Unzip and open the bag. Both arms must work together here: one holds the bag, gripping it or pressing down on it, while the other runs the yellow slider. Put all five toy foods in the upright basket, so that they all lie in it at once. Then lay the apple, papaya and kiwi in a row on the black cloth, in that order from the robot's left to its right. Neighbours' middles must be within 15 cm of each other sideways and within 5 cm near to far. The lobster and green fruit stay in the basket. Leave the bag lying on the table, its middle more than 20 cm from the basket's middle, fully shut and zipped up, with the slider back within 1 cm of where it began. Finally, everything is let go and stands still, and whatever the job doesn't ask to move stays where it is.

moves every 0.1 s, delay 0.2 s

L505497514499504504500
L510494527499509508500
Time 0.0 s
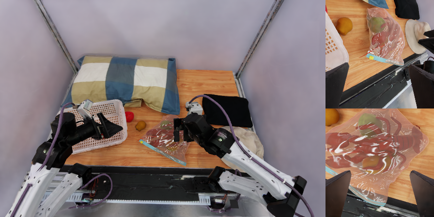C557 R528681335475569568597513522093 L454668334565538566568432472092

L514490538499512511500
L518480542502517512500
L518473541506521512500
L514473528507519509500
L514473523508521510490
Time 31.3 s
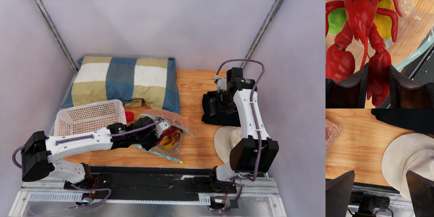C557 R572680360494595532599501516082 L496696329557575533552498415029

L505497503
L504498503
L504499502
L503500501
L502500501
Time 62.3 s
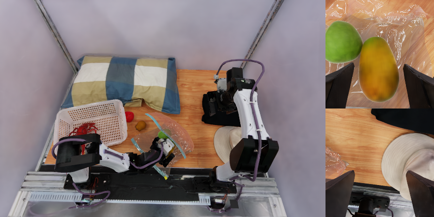C557 R572680360494595532599501516082 L513716328567539563566507425075

L500515502493501504500
L499516503493500505500
L498517503493500505500
L498518502493500505500
L496517501493501505500
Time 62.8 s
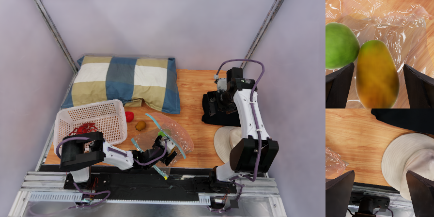C557 R572680360494595532599501516082 L515718330566543562566506425075

L495517499494501505500
L494516498495501505460
L493515498496501504460
L493513498496501504460
L494511498496501503460
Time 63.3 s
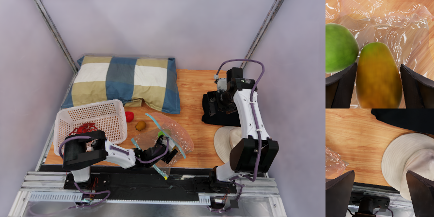C557 R572680360494595532599501516082 L516720331565545561566505425060

L494511498496501503460
L494511498496500503460
L494510498497500503490
L494509498498500503490
L495508498498500503490
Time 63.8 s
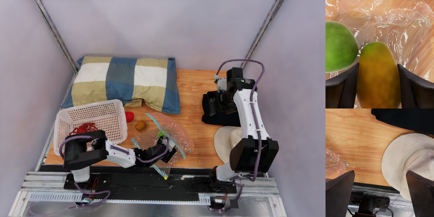C557 R572680360494595532599501516082 L516720331565547560566504425055

L494508498499500503490
L495508498499500503490
L495508498499500503490
L495507498499500503490
L495507498499500503490
L495507499499500503490
L495507499499500503490
L495507499
L496506499
L496506499
L496506499
L496506499
L496506499
L496506499
L496506499
L496506499
L496506499
L496506499499500502514
L496506499499500502514
L496506498499500503513
L498503498
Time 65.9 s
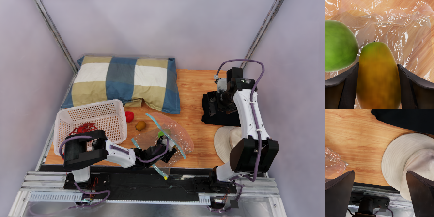C557 R572680360494595532599501516082 L515721331565548559566503425060

L500498499
L501498499
hold
L499498497
L496497496
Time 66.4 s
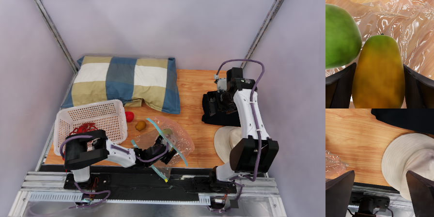C557 R572680360494595532599501516082 L514723331563550559567503425067

L496497495
L496497495
L498497495
L500496495501501499460
L500496495501501499460
L502493497501501498460
L507488501501500495460
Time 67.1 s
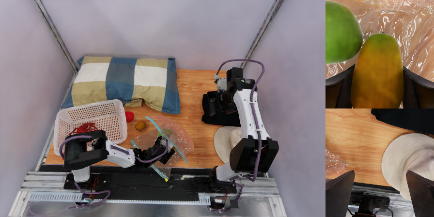C557 R572680360494595532599501516082 L512725330562552559567505426057

L506488501501500495460
L507489501501500495460
L507489501501500495490
L507489502501500495490
L507489503501500496490
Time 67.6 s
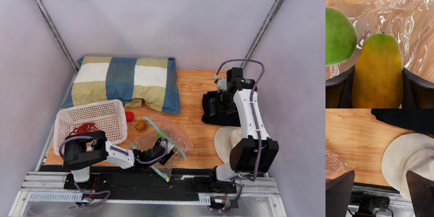C557 R572680360494595532599501516082 L511725329562553558566506425055

L506490503501500496490
L506490503501500496490
L506491503501499496490
L505493503501499497490
L505494503501499497490
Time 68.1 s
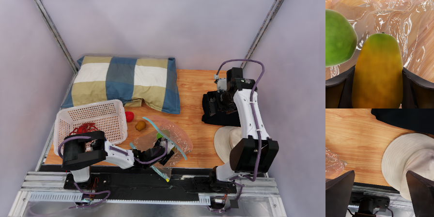C557 R572680360494595532599501516082 L512724329563552558566505425055

L504494503501499497490
L504495503
L503496503
L502497502
L501498502
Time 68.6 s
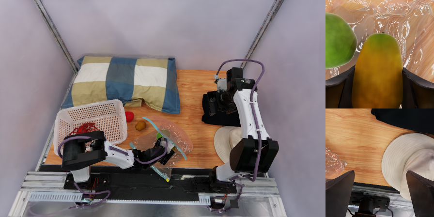C557 R572680360494595532599501516082 L513723329564551558566504425055

L501499501
L501499501
hold
L501499502
L500499502
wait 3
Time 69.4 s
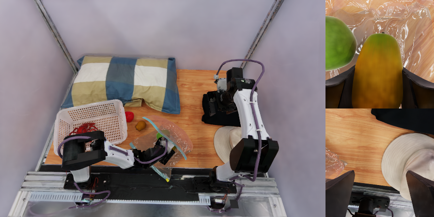C557 R572680360494595532599501516082 L513722329564550558566504425055

L498490499504498495490
L496480498507496491490
L492473495509494488490
L487473491509494488490
L483474489509494490490
L480475490509494491490
L479475489508494494490
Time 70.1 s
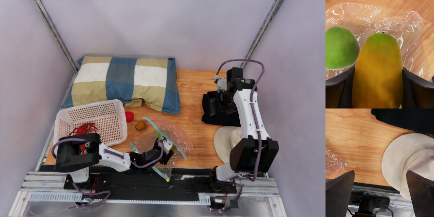C557 R572680360494595532599501516082 L513714327567537565569502428055

L479475489507495497490
L479476489505496500490
L477480489504497503490
L478496492503498507490
L481511496502498510490
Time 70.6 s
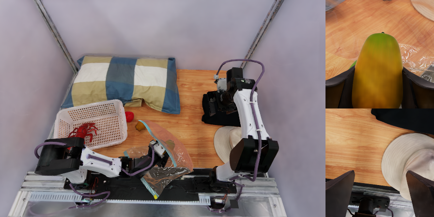C557 R572680360494595532599501516082 L510699322567522570573497431055

L485522499501499511490
L487525500501500512490
L489523499501501510490
L489522499501501509490
L491519499500501508490
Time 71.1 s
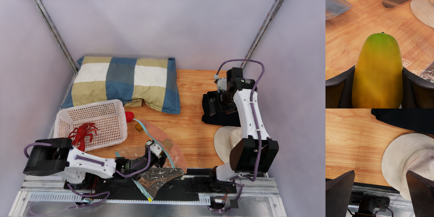C557 R572680360494595532599501516082 L507694321566520572574498433055

L494514499500501506490
L499507499500500503490
L500504499
L501503499
hold
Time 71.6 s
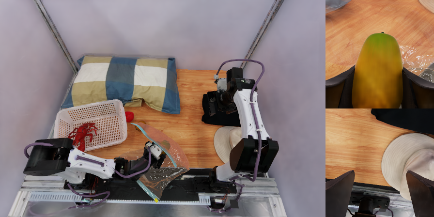C557 R572680360494595532599501516082 L505699321565525572574503433055

hold
hold
hold
hold
hold
